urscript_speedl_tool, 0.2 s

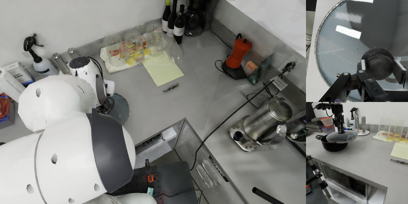R -254 783 413, -1 100 0, -71 -1 71, 47. Camera 971, -1 87 50, 100 1 0

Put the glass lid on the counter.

speedl(in_tool([-0.116, -0.062, 0.000, 0.00, 0.00, 0.00]), a=5)
rq_move(237)
